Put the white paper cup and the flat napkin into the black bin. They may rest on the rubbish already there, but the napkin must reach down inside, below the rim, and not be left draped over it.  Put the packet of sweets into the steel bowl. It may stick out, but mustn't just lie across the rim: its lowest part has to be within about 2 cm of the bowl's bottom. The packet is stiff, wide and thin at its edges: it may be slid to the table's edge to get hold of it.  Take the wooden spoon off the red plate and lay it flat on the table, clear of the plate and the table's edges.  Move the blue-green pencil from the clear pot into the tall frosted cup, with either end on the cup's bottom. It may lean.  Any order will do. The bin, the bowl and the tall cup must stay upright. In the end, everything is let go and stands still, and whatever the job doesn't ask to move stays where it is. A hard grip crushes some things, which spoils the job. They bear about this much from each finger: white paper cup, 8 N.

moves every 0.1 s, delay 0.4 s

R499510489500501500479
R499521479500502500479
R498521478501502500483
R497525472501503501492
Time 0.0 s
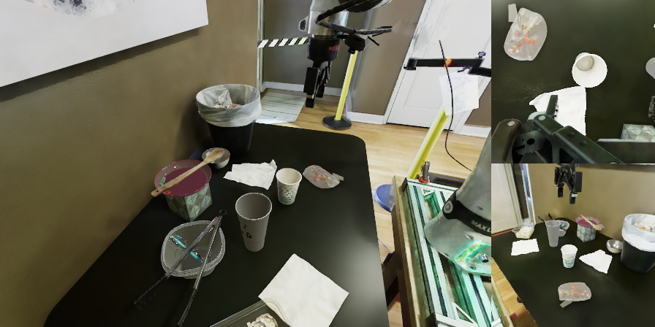C536 R549569409499600496450496413089e646473345

R497526469501504501500
R498529465501505501500
R499522470501504502500
R499523469501504502500
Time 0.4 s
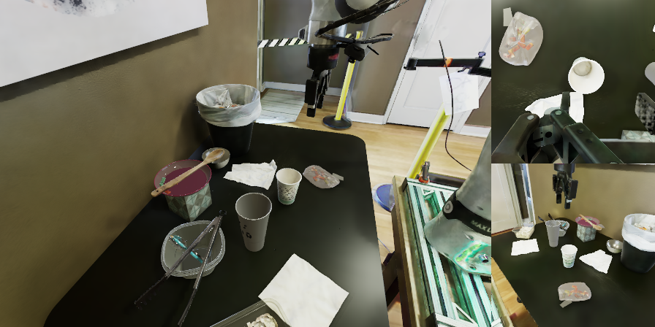C536 R549574405501600496450497414068e646473345

R499524468501505503500
R499527464501505503500
R500522470501505502500
R500522469500505502500
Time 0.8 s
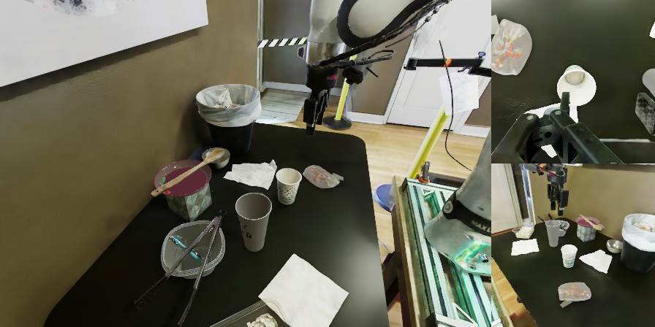C536 R549583396502600497448498415068e645473344

R499524468500505502500
R498528465500505502500
R498523471501504502500
R498525470501505501500
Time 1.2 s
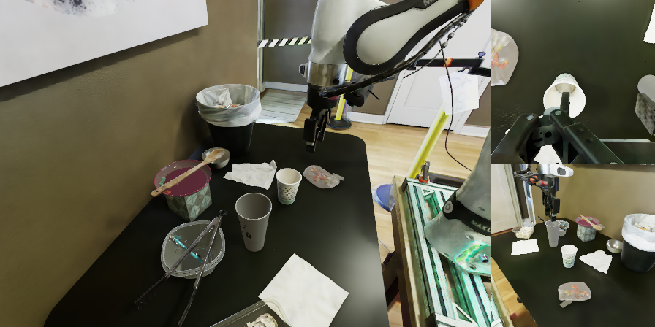C536 R548592388502600498445499416068e645473343

R497528469500505501500
R496532466500505501500
R496527472500504501500
R497528471500505501500
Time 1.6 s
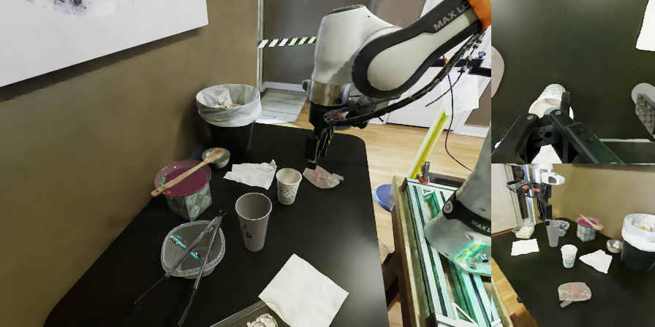C536 R549599379501600498443499418068e644473343

R496529469500505501500
R496533466500505501500
R496527471500504501500
R497529470500505500500
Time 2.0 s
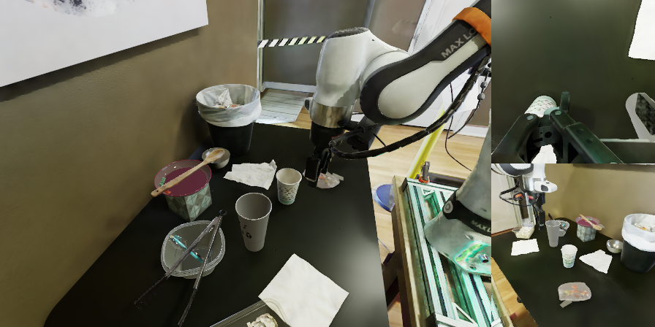C536 R549607370501600499441500419068e641473343

R496530469500505500500
R496533466500505500500
R496528472500504500500
R497530473500504500500
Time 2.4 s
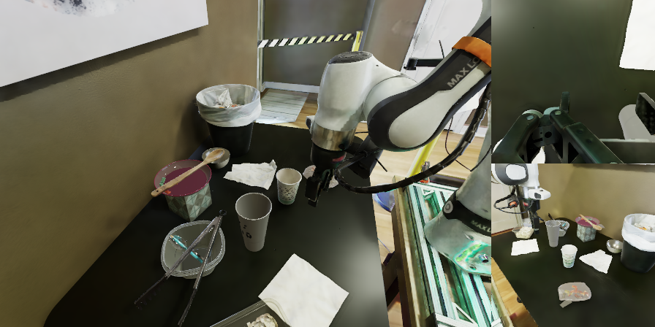C536 R548616361500600500439500421068e635473343

R496533474500504501500
R497536472501503501500
R497541471500503500500
R498544470
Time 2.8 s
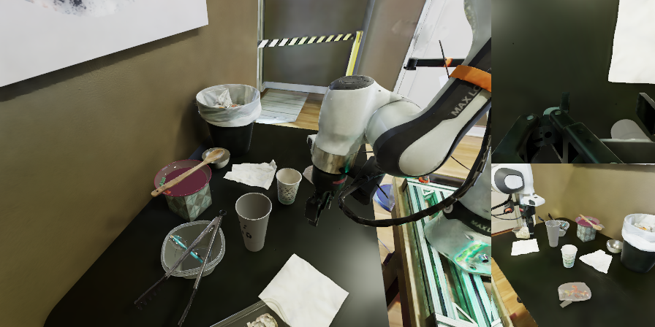C536 R548624352500600500436500423068e627474345

R497541474
R494540477500503500500
R492538483
R491535486
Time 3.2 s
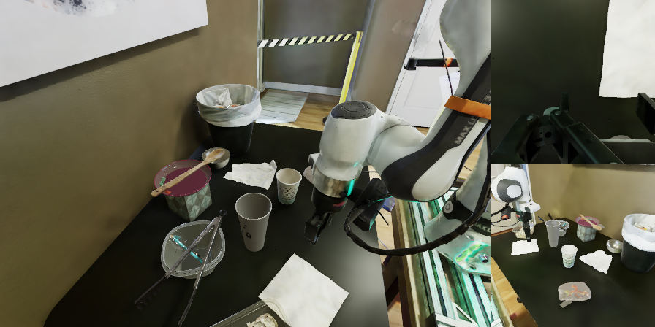C536 R548633345500600501434500425068e616476347

R492527490
R492523493
R492520495
R493517496
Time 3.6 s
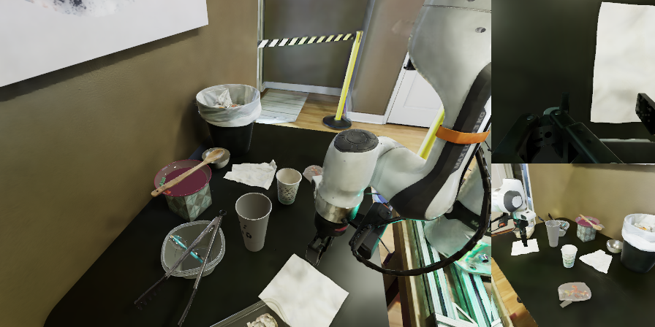C536 R549644338500600500433500426068e603481348

R493515496
R494511497
R494510498
R494510498
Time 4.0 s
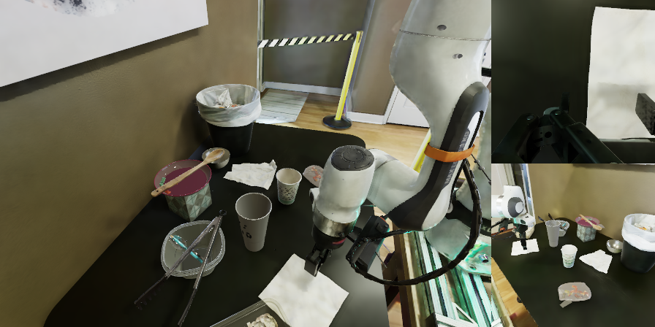C536 R548651335500600500432500426068e595485346

R494510498
R494510498
R494509498
R494507499
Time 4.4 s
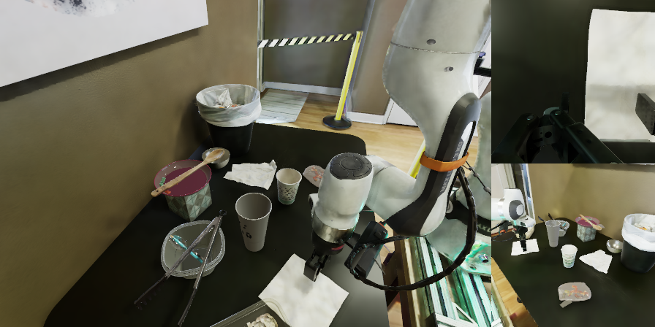C536 R548654334500600500432500426068e591488345

R495504500
R495503501
R495502501
R495501501
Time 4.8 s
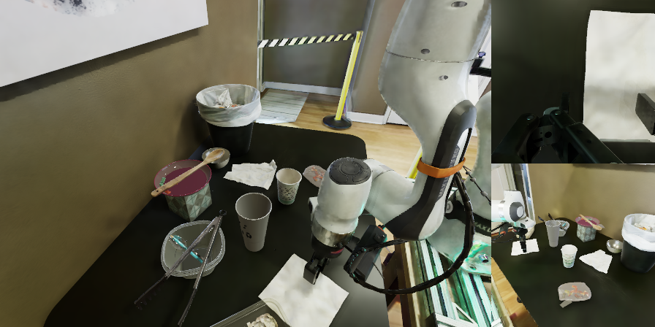C536 R548656333501600500432501426068e589489343

R496501500
R497501500
hold
hold
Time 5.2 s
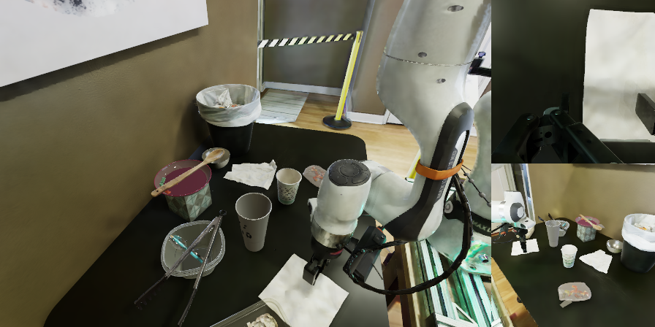C536 R548656333500600500432500427068e588490343

hold
hold
hold
R501503500
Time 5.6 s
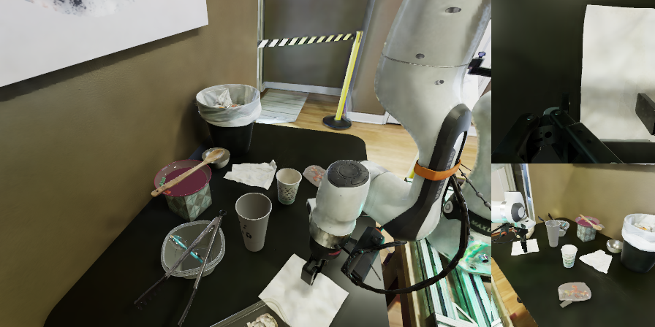C536 R547657333500600501432500427068e588491343

R501507500
R502509500
R502512499499501499500
R502513499
R501510499
R500509500
R500508500
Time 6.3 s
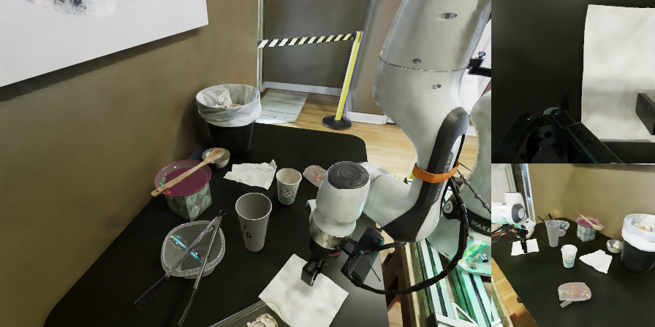C536 R547658333500600501432500427068e587492342

R499506500
R499505500
R499504500
R499502500
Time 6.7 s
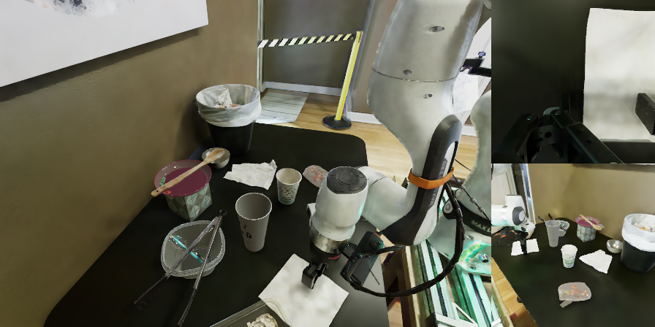C536 R548661333500600500432500427068e584494342

R500502500
R500502500
R500503500501501500460
R500503500501501500460
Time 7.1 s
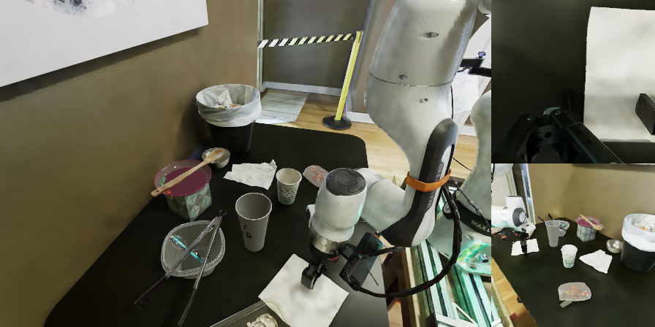C536 R548662333500600500432500427068e583495341

R501503501501501500460
R504505504501501498460
R508507506501501497460
R508508503501501497461
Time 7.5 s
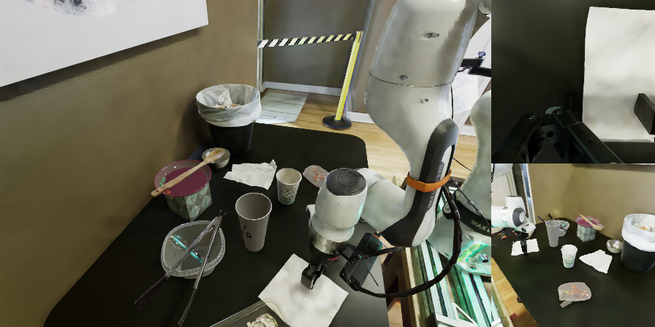C536 R547662332499600500432499427061e583495341

R508509501500500497471
R507509499500500497479
R506510498500499497486
R506509498500499497492
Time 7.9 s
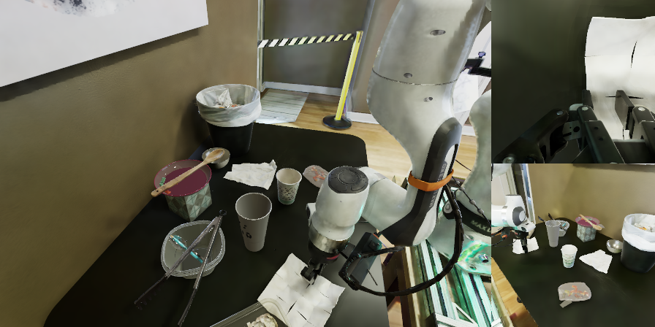C536 R546661333497600500431498428026e584494340

R506509498500499497492
R506509498500499497492
R506509498
R506509498
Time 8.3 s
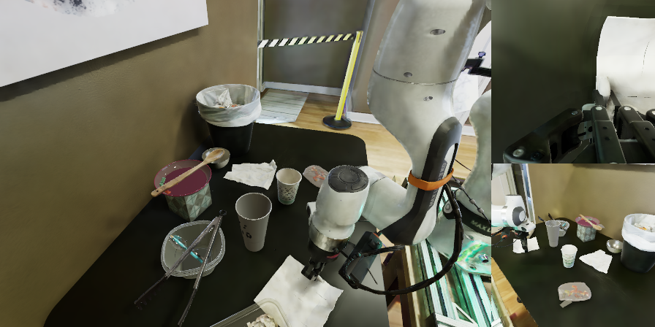C536 R546661334497600500431498428009e584494340

R506509498
R506509498
R506509498
R506508498
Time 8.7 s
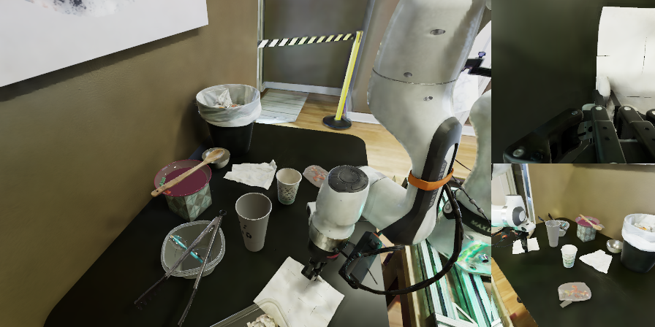C536 R546660334497600500431498428009e584494340

R506507498
R506506498
R500500500500500500492
hold
R500499500
R501498500
R501497500
R501496500
R502495500
R502495500
R502495500
R502495500
R502495500
R502495500
R502495500
R502496500
R502496500
R502496500
R502496500
R503497500
R503498500
R502499500
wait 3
R500490502
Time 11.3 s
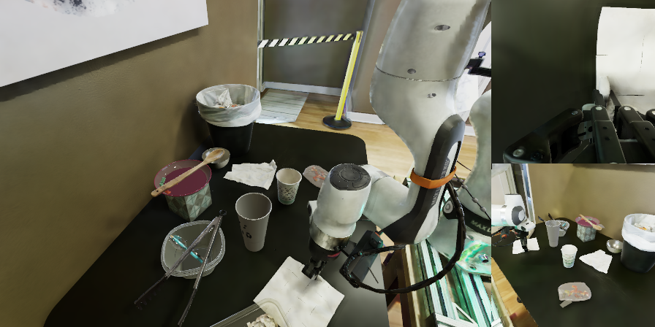C536 R546659334497600500430498428009e585493341

R500479502
R499461509
R500446516501500502492
R502433526502500503492
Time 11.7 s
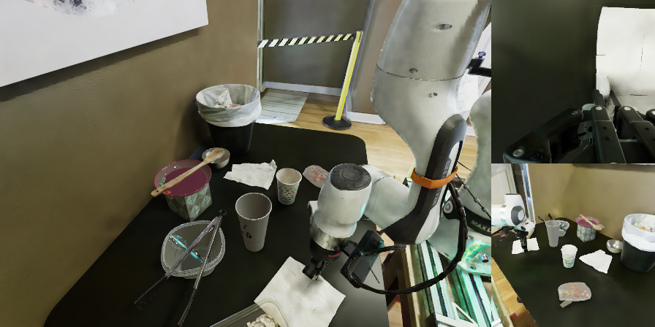C536 R547659333497600500431498428009e586492341

R505425533503500504492
R507421536504500504492
R508420537505500504492
R508420536505500505492
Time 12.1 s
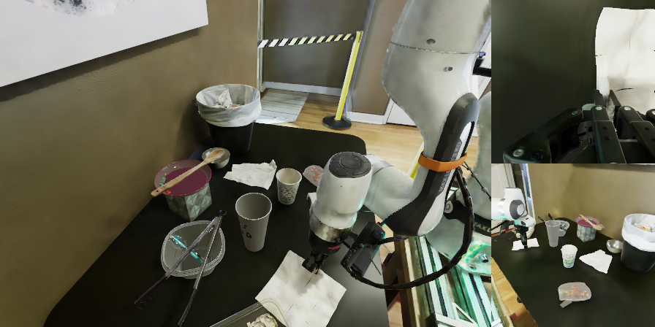C536 R546651335498600500431499428009e595486345

R507421535505500505492
R505423537504500505492
R503424540504500505492
R499427544504500506492
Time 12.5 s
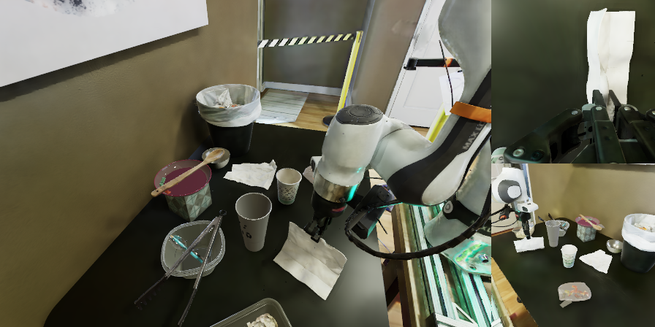C536 R546629345496600503430499428009e620476346

R495430547504500506492
R489433551504500505492
R484436555504500504492
R478440561504500504492
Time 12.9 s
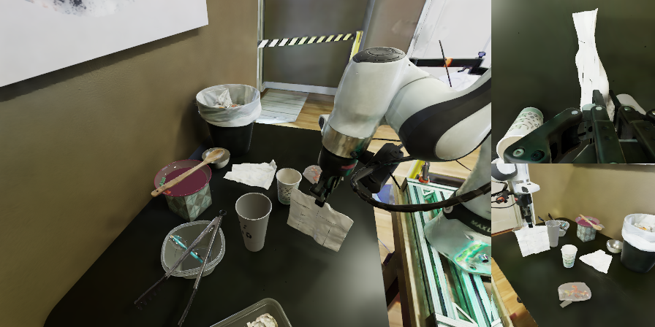C536 R547607355492599507431500428009e646474341

R475444565505500503492
R472450570506501502492
R469454573506501502492
R469464568505501501492
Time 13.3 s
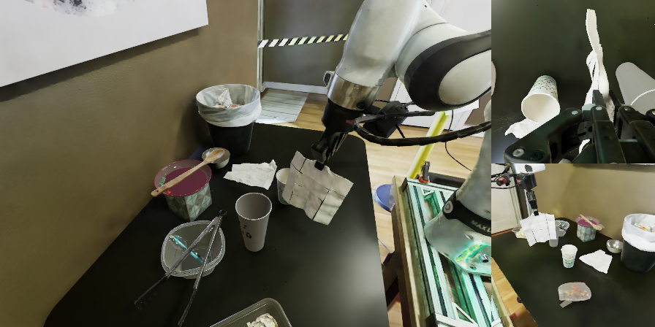C536 R546588368487599509431498428009e661476338

R469473564505500500492
R469479560505500499492
R474487548504501498492
R474488548504501498492
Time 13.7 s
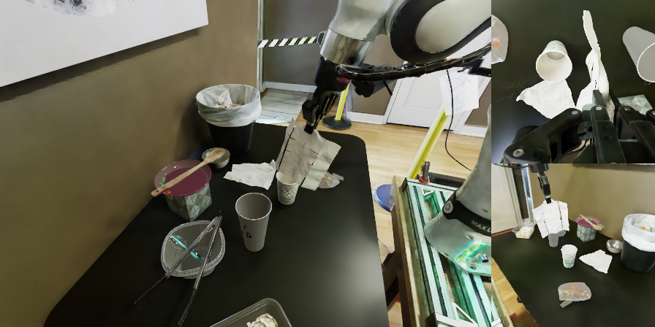C536 R540572384482597513431496428009e661476338

R474487550504501499492
R473484556505501499492
R477487549504501499492
R476487551505501499492
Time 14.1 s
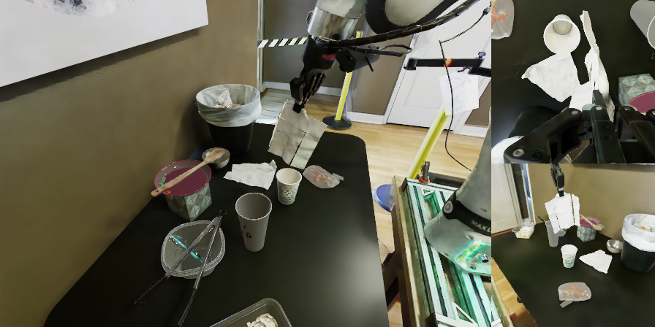C536 R534565396480597514431496428009e655475341

R475486552505501499492
R473484556505501499492
R477488550504501499492
R476489551504501499492
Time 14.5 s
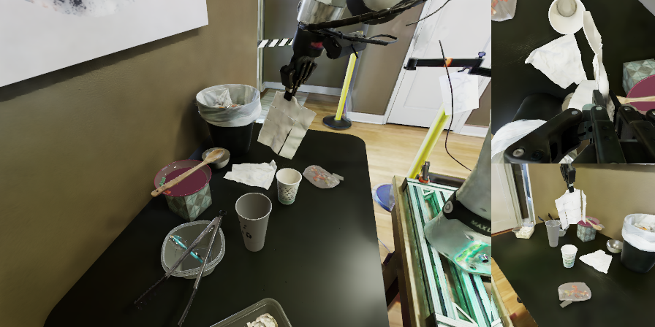C536 R529561406478596516431496428009e649474344

R475489553504501499492
R473487557504501499492
R477490549503501499492
R476491550503501499492
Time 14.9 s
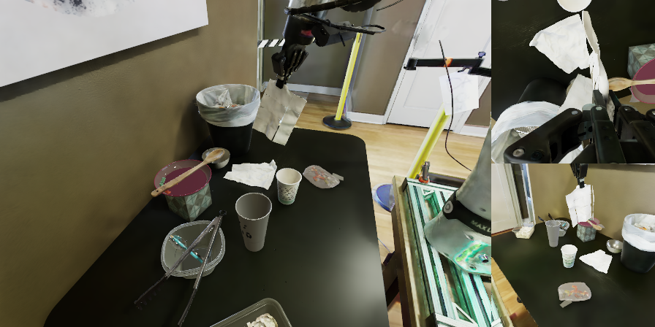C536 R525556415476596518431497427009e643473347

R474492552503501500492
R472490557503501500492
R476493549
R475495551502502500492
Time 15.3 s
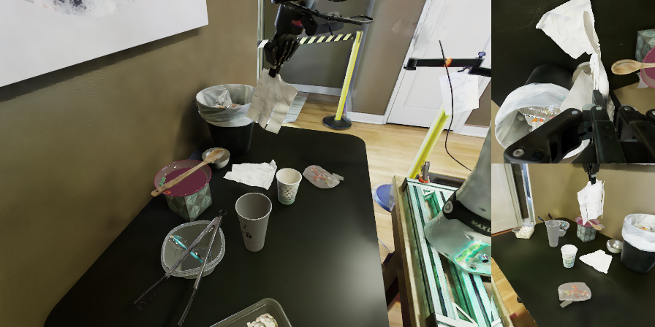C536 R520551426476595520431498427009e637473350

R474495554503502500492
R473494559503502500492
R477496551503501500492
R476497553503501500492
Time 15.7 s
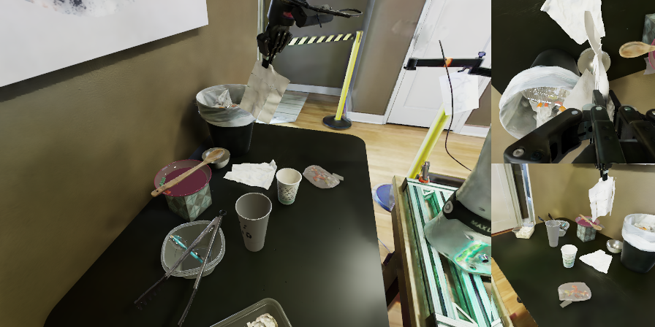C536 R516548436474594522432498427009e631474354

R476498555503501500492
R475497560503501500492
R478499553503502499492
R477501555504502499492
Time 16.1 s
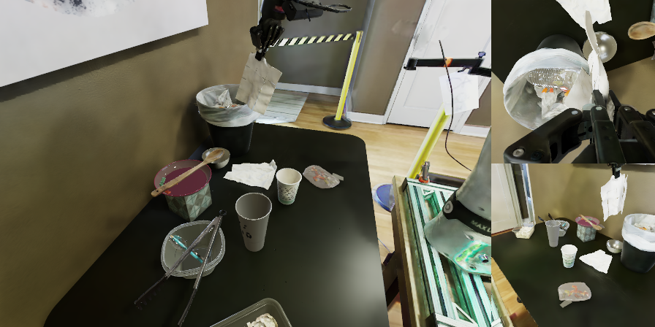C536 R511545447473593523431498427009e623475358

R476501557504501500492
R475501561504501500492
R479502554504501500492
R479504556504502500492
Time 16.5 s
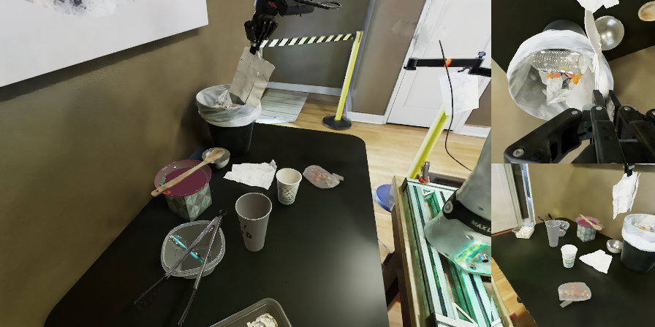C536 R507542457471593524431498427009e616478363

R478504557504501500492
R477504562504501500492
R480505554504501499492
R480507554504501499492
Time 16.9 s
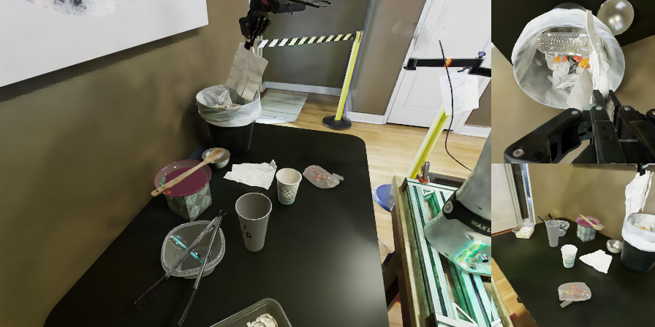C536 R502541469470592526431498427009e609482369

R479508551504501499492
R480507549504501500492
R482507544504501500492
R484508540503501500492
